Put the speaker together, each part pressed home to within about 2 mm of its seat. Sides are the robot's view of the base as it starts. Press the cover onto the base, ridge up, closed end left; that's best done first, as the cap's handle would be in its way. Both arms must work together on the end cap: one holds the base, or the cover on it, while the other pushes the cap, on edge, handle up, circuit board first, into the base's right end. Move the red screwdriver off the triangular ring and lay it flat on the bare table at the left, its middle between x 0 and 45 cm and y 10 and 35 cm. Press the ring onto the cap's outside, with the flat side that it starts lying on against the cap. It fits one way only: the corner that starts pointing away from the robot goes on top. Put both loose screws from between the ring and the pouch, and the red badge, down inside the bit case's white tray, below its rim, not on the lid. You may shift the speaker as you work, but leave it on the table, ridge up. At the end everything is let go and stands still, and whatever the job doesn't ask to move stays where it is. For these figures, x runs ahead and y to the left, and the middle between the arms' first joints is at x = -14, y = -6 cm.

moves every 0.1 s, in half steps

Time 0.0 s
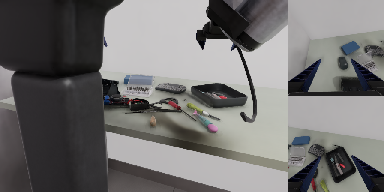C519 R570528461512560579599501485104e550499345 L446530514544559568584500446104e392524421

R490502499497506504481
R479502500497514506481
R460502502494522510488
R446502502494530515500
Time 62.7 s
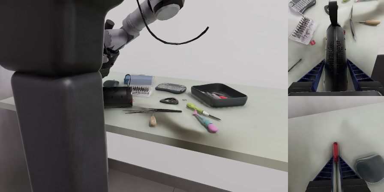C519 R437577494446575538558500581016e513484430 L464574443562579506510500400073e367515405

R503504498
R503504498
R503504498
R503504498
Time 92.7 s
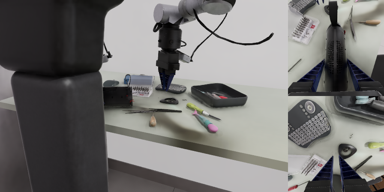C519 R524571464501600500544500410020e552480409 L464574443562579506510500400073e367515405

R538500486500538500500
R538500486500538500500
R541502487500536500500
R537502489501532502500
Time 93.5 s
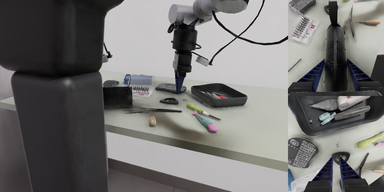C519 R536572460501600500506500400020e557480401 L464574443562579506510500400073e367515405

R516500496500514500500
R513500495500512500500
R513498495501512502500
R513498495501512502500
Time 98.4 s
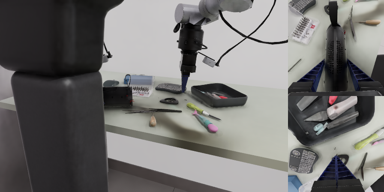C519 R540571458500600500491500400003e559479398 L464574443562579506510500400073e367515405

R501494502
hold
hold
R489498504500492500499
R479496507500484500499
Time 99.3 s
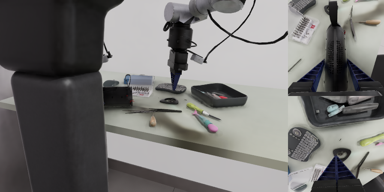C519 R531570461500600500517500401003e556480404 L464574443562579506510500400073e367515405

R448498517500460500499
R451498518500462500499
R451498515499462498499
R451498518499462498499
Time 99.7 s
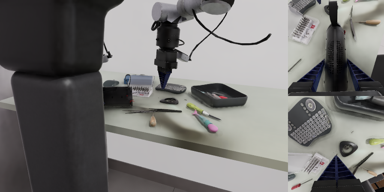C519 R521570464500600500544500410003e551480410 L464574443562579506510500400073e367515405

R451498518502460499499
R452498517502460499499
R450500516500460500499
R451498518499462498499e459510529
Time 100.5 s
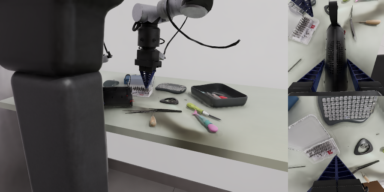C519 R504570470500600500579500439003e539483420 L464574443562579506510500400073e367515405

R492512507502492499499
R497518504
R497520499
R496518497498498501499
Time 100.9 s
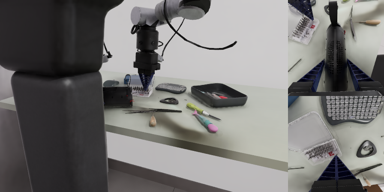C519 R503573471500600501582500442003e537484421 L464574443562579506510500400073e367515405

R497512499
R499512498
R499512498
R499514498
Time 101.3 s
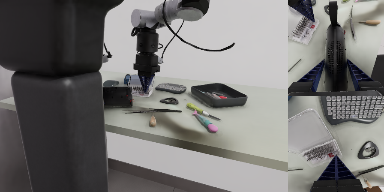C519 R503576471500600500582500443003e536485421 L464574443562579506510500400073e367515405

R499512498
R499508498
hold
hold
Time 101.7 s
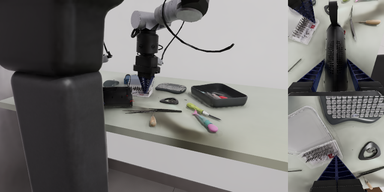C519 R503577471500600500582500442003e535485421 L464574443562579506510500400073e367515405

hold
R500502500502498499514
R500502500500500500508
hold
hold
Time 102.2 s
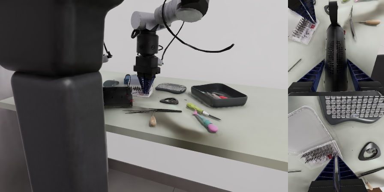C519 R503577471500600500582500442010e535485421 L464574443562579506510500400073e367515405

hold
hold
R497480499
R497462499
R513458502502490499509
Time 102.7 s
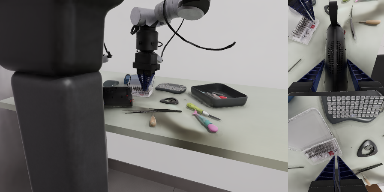C519 R502573470500600500583500444011e537484421 L464574443562579506510500400073e367515405

R521464497502480499509
R533480493502472499506
R539494492500466500500
R543502487499466498500
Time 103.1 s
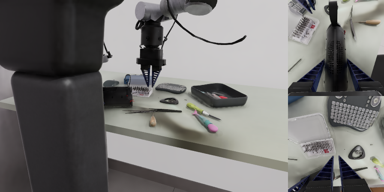C519 R508569469500600501592500461018e541481420 L464574443562579506510500400073e367515405

R543504487499466498500
R541504487500464500500
R541504487500466500500
R542504486500466500500
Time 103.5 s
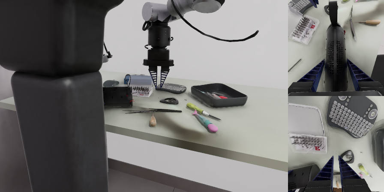C519 R516569467500600501599500486018e545479417 L464574443562579506510500400073e367515405

R542504486500464500500
R542506486499464498500
R541506487499464498500
R542504486500466500500e520502478
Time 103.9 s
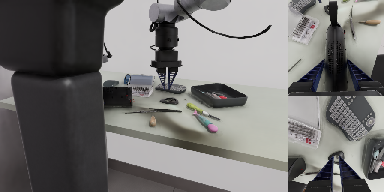C519 R525570464500600501598500517018e550478413 L464574443562579506510500400073e367515405

R542504486500466500500e520502475
R543504487500466500500
R543502490500464500500
R542504486499466498500
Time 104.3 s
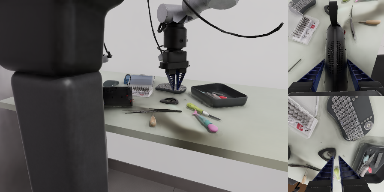C519 R533571462500600501590500543018e554477409 L464574443562579506510500400073e367515405

R538504486499468498500
R526502490500480500500
R521502493500484500500
R518502492500482500500
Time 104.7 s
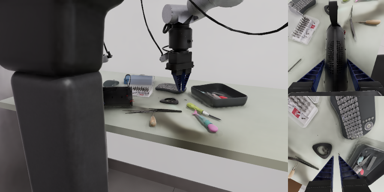C519 R538571460500600501582500558018e556476407 L464574443562579506510500400073e367515405

R520502491500486500500
R518502492500488500500
R515502494500490500500
R513502495500490500500
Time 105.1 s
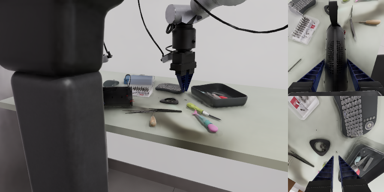C519 R541571459500600501576500565018e557475405 L464574443562579506510500400073e367515405

R515502494499490498500
R515504494499490498500
R511502496500494500500
R508502498
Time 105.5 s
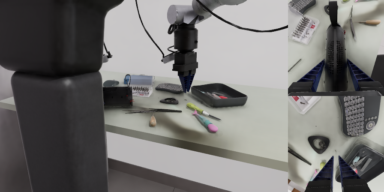C519 R543571459500600501572500569018e558475404 L464574443562579506510500400073e367515405

R503500498
hold
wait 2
R500514500
R497528499
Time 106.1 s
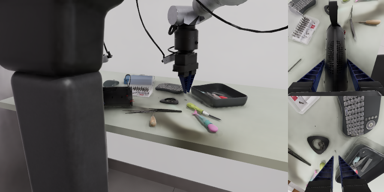C519 R543573459500600501572500569018e558475404 L464574443562579506510500400073e367515405

R498530497
R501524497
R502520499
R500518500
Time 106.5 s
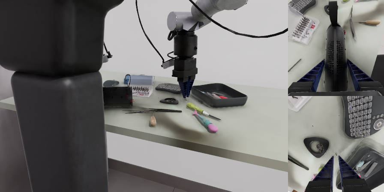C519 R543577459499600501572500569018e556478404 L464574443562579506510500400073e367515405

R502514499
R502512499
R502510499
R500506500
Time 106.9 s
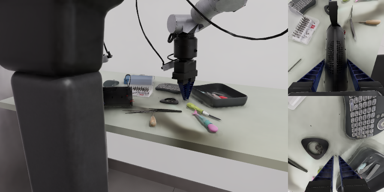C519 R543579458499600501573500569018e556479405 L464574443562579506510500400073e367515405

hold
hold
R500502500499498498482
R500502500499498498482
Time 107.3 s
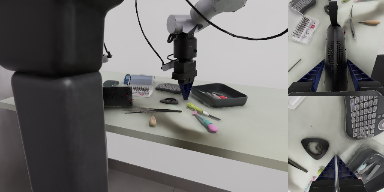C519 R542579458500600500572500569008e556479405 L464574443562579506510500400073e367515405

R503502501500500500493
hold
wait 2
R502494499
R502486499
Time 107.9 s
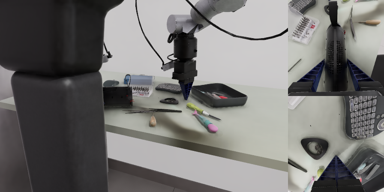C519 R543579459500600501572500569003e556479405 L464574443562579506510500400073e367515405

R499468498
R497454502
R498460505
R497472504
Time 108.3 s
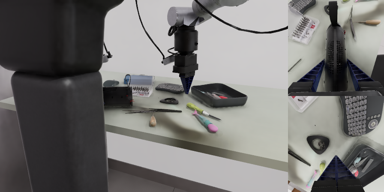C519 R543573458500600500572500569003e558475404 L464574443562579506510500400073e367515405

R498486501
R499492503
R498496501
R498496501
R498496501
R499496503
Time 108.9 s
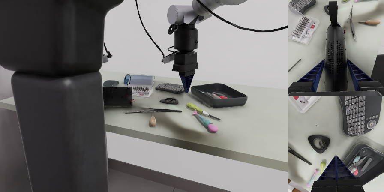C519 R543571458500600500572500569003e558475404 L464574443562579506510500400073e367515405

hold
hold
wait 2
R484500504500506500499
R471500509500514500499
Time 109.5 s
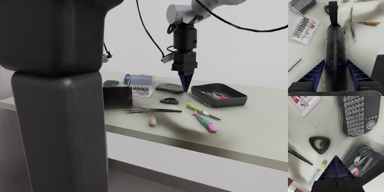C519 R541571459500600500575500566003e557475405 L464574443562579506510500400073e367515405

R448498517500522500499
R436496521502528499499
R451496518502518499499
R450498516500518500499
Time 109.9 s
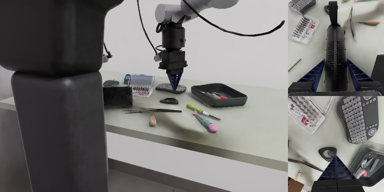C519 R531570462500600501584500555003e553477409 L464574443562579506510500400073e367515405

R440498520500528500499
R448498517500520500499
R452498517500520500499
R443498520502528499499
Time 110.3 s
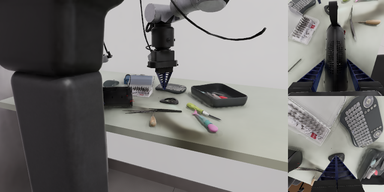C519 R521570465500600500592500538002e548479415 L464574443562579506510500400073e367515405

R451496518502520499499
R452498517500520500499
R448498517500526500499e462520521
R450498516500518500499e466518517
